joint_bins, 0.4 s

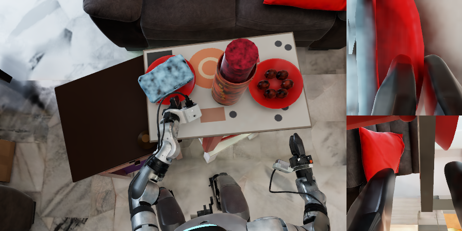R joints 20 -42 1 33 -48 -27 -45, 219 -362 813, 100 -7 -1, 1 0 100, 38. L joints -60 12 -47 26 29 40 -38, 430 -20 853, 70 -30 -65, -70 -11 -70, 9. Camera 145 0 1852, 23 1 -97, -24 -97 -6

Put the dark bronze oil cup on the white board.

128 128 128 128 128 128 128 119 126 126 127 129 127 130 127 69
